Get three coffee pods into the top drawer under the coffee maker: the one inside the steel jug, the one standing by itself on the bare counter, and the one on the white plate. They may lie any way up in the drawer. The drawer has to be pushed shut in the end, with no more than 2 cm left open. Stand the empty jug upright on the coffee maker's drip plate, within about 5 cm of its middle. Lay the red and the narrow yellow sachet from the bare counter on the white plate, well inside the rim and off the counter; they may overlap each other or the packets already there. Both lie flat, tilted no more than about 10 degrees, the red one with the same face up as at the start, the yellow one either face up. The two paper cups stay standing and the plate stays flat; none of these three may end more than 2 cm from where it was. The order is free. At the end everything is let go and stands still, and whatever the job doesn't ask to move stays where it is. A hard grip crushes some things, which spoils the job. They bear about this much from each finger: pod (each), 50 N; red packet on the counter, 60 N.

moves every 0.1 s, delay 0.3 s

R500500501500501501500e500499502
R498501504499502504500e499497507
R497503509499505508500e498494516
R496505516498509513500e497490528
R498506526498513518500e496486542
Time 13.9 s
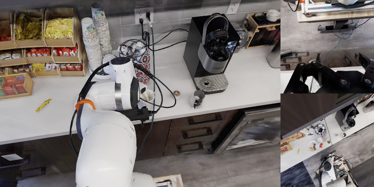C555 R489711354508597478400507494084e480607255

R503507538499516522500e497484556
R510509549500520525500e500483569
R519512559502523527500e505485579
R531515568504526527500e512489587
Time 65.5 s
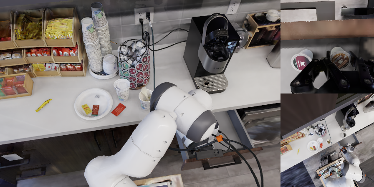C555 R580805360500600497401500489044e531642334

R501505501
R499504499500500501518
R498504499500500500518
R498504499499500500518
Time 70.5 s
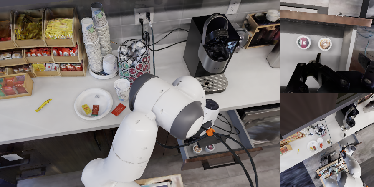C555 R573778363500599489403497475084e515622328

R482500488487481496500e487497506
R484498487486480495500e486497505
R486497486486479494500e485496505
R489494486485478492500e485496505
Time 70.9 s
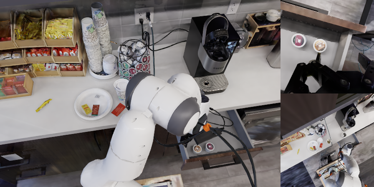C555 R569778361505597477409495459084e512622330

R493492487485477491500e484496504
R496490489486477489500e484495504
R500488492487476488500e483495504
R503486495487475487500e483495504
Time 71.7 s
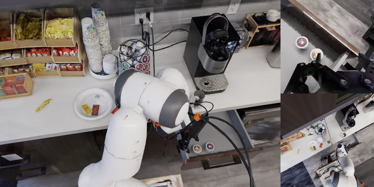C555 R570774354541581458436493423084e505622333

R508479521494472485500e482495502
R506479525495472485500e482495501
R503479531497471485500e483495501
R500479535498471486500e483495500
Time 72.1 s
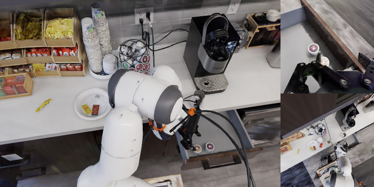C555 R576767358566567466459494409084e501621335

R496480538499471488500e483495500
R492481541500472489500e484495499
R487482542501472490500e485495499
R483484543502472491500e485496499
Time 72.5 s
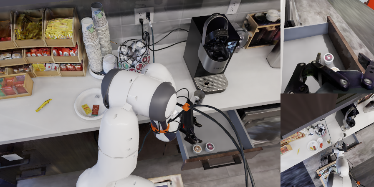C555 R581760369585552487487496401084e496620336

R479487541502473493500e486496499
R475489540502474494500e487496499
R473491537502476495500e488496498
R471493534502478496500e489496498
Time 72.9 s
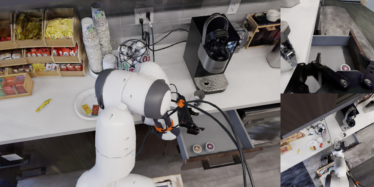C555 R581752384591539514516498401084e493620336

R470495530501479498500e489497498
R470497525501481499500e490496498
R471499520500483500500e491496497
R473501515500486500500e493497497
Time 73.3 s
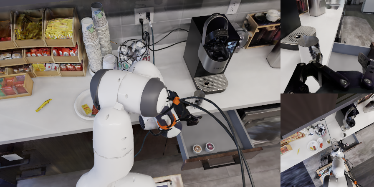C555 R576747398587530539541500409084e489619336

R475503509499489501500e494497497
R479505504499492501500e495497498
R483507498498494502500e496498498
R487508493497497502500e497498498
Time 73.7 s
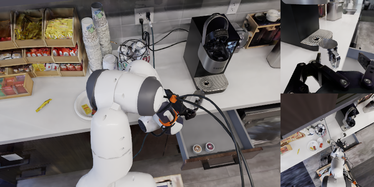C555 R570743408580526555556501417084e487619336

R490509490497499502500
R491509489497500502500
R492510489497500502500
R492510488497500503500
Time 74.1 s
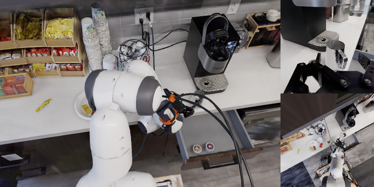C555 R568742411577524560561501421084e486619336

R493509489497500502500
R495506493
R497503497
hold
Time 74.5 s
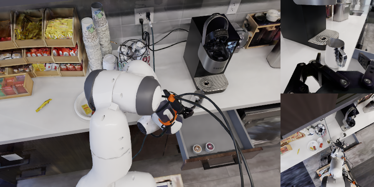C555 R567744410576525560561501421084e486619336

hold
hold
hold
hold
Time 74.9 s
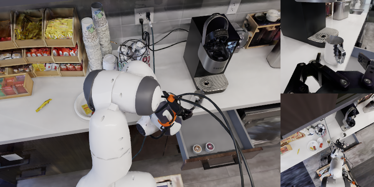C555 R565745409576526559562500421084e486619336

hold
hold
hold
R512504511
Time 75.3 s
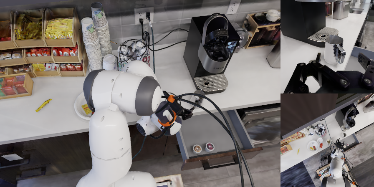C555 R565745408576527559561501421084e486618336

R524508520
R528510523
R535517527
R538523529
R538526529
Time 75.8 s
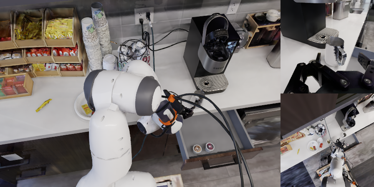C555 R567744411576527559561501421084e486619336

R537527530
R534528529
R530527528
R523525523
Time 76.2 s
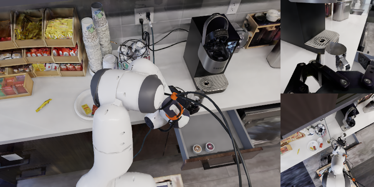C555 R577745417576527559561500421084e489624341

R515522516
R508519511
R503516507
R501514506
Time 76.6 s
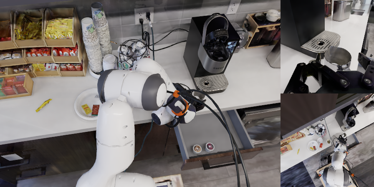C555 R585748423577527558561499421084e492630346

R501513505
R501513504
R502512503501499502460
R502509502501499501460
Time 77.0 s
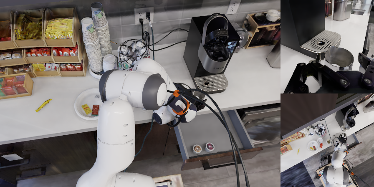C555 R586749424577527559561499421084e492632348

R502505502501500501460e498505504
R500501501500500500460e496503503
R499501500500500500460
R498501499500500500460
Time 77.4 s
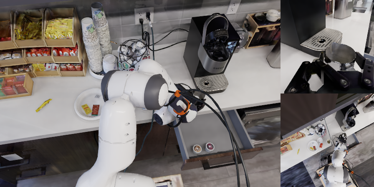C555 R586752425576527559562500421070e493634349

R498501498500500500460
R498501498
R498501499
R498501498
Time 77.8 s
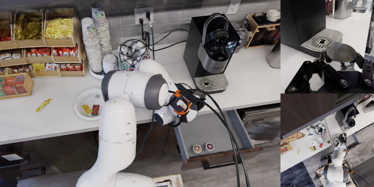C555 R587752426576527559562501421069e494634349

R498501498
R499493498
R499485498
R499477498
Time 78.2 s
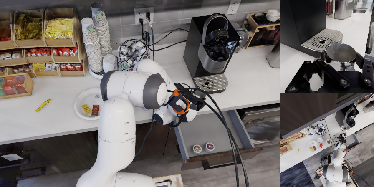C555 R587752426576527560562501421069e493634350

R499469499
R499469499
R500471499
R500475498
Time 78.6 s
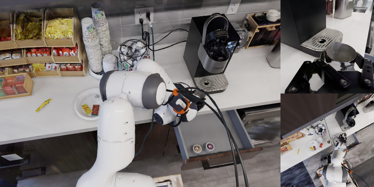C555 R586752426575528559562500421069e492634350

R500479497
R499481497
R499481497
R500481498
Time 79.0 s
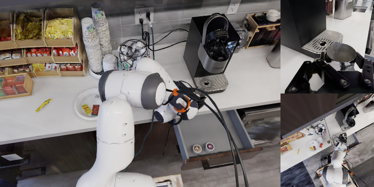C555 R587749426575529559561502421069e492632348

R500484498
R500489499
R500496499
hold
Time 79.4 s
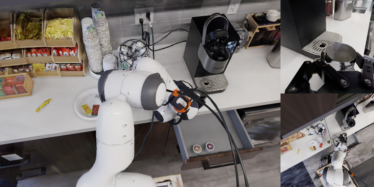C555 R586746426575528559561501421069e492630347

R502503501
R502503502
R502503502
R502503502
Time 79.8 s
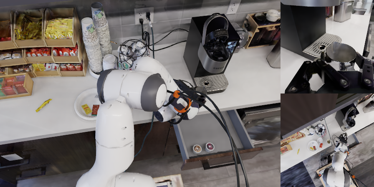C555 R586744425576528559562501421069e492628345

R502502502
R502503502
R501503502
R501503502
R501502503
R501501503
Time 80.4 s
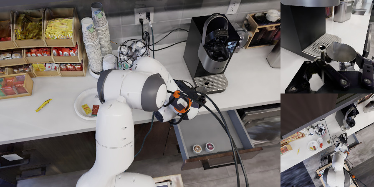C555 R586744425576527559562501421069e492628345

R501500503
R501500502
hold
hold
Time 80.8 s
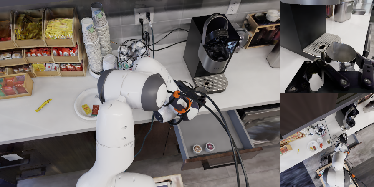C555 R586744425576527559562500421069e492629345

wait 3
R504491495505506504490
R508481491509511508490
R514477483513516511490
R517475476515518513490
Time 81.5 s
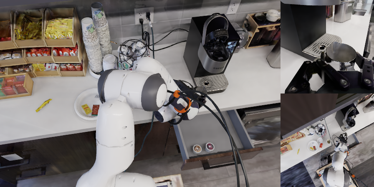C555 R586744425576527560562501421069e492629345

R519481470516519514490
R520487465516520515490
R520497463516520515490
R518504464516520516490
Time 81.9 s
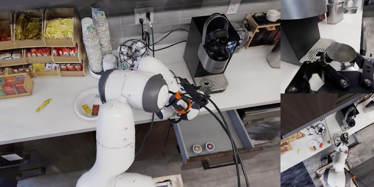C555 R591740423581526553550515415069e493627344

R516510465517520516490
R515513468517520515490
R516515470517519515490
R516518472517519515490
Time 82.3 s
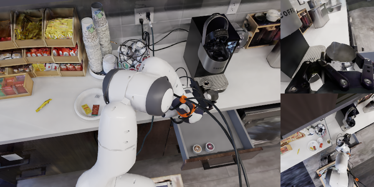C555 R599739413587528541531535411069e496626341

R517522474518518514490
R518524476519518512490
R518527478520518511490
R518529479521517511490
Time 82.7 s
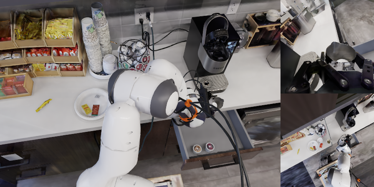C555 R605743404589533530509553415069e500626341

R518530480521517510490
R518530480522517510490
R518531481522517510490
R518532483522517509490
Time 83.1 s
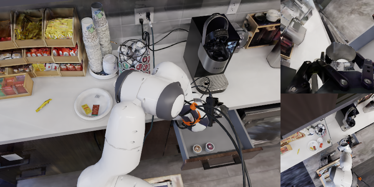C555 R611749397590537522490569428069e505629341

R518533485521517509490
R517534487521517509490
R517536490521517510490
R516537493521517510490
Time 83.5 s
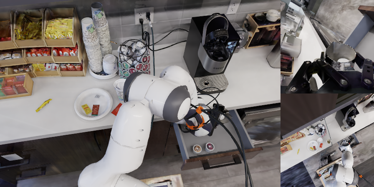C555 R617757391591539516474581448069e511634343

R516538496522517510490
R516539499522517509490
R515541502522517509490
R513542504521517509490
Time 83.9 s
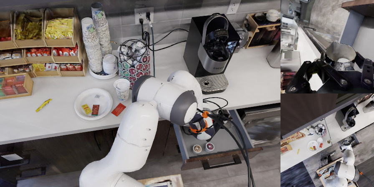C555 R622766387590543510461587471069e517640344

R512543506521516509490
R510543508521516509490
R508543508521516509490
R506541508520515509490
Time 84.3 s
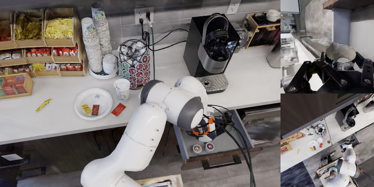C555 R626777386588548505452588498069e524648344

R504532507515511507490
R502525506516511505490
R500519505518512504490
R499517504521514503490
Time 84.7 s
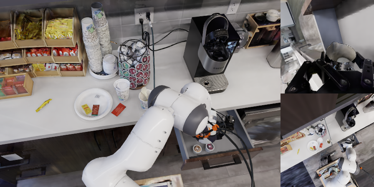C555 R629788387585553502448582524069e530656343

R498516503522515503490
R498515502522515502490
R499515502522515502490
R499514502521514501490
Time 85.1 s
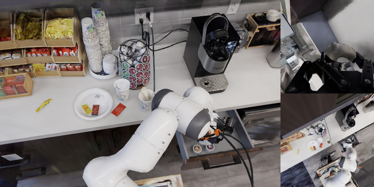C555 R630793388583555502450574546069e533661342

R499513502519513500490
R500510502515510499490
R499510503514510499490
R499510503515510499490
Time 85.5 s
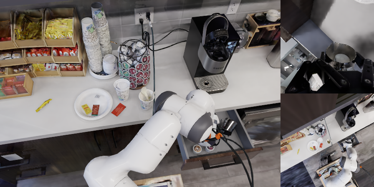C555 R629797388582557502457559569069e535663341

R499508503513508499490
R499506502508505499490
R499504501504502499490
R499503502
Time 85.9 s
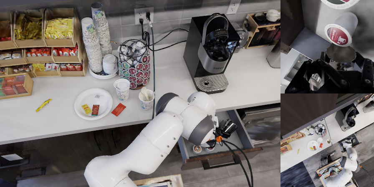C555 R629799388582557502466546582069e536665340

R499502502
R498502502
R498502502
R498502501
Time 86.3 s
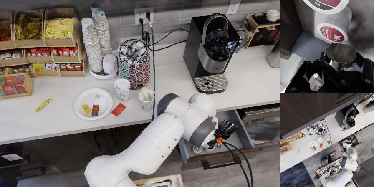C555 R630800388582557502470540586069e537666340

R499501501
hold
hold
hold
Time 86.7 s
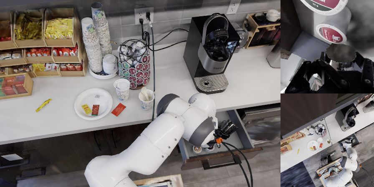C555 R629800388582557502469541586069e537667340

hold
R498486500497498499490
R497473499494496499490
R495464498487492498490
R494456495482488497490
R490454491478487497490
R486455488476486497490
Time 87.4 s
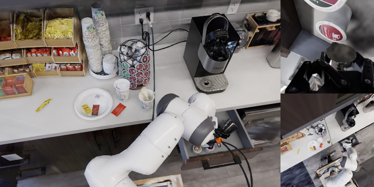C555 R630799389583556503468543584069e537666340

R484456486475486498490
R483457484475486498490
R482458484475486498490
R482458484475485498490
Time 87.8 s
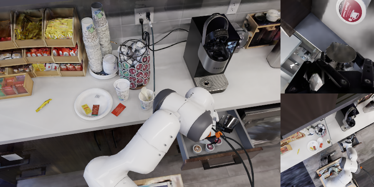C555 R630789391585553504459560569069e533659341

R481458485475485498490
R481458486476485498490
R480458487476485498490
R480459489476485498490
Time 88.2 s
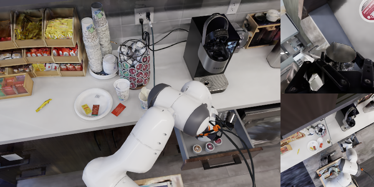C555 R627779390586550505453575546069e528651342

R480459492476485498490
R480460495476485498490
R480462498476485498490
R481463501476485498490
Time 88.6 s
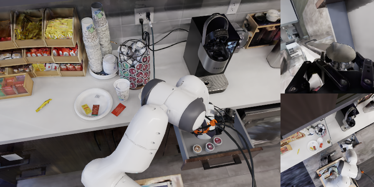C555 R624770390588548507452585520069e523643341

R481465504476486498490
R482466505476486497490
R483468507476487496490
R483469507476488495490
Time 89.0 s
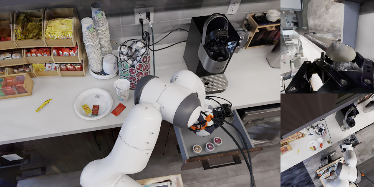C555 R621761393589545510456589491069e518637341

R484470507477489494490
R485470507477490493490
R485470507477490492490
R486471507477490492490
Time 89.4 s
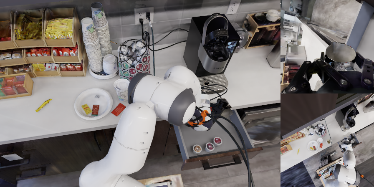C555 R618753399590542514465586464069e513633341

R486471508477490492490
R487472508477490492490
R487472509477490492490
R487473511477490492490
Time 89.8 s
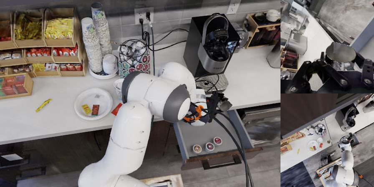C555 R615746406591537518480578441069e509631342

R487474512477490492490
R487475514478489492490
R488477516478489492490
R489479519478489491490
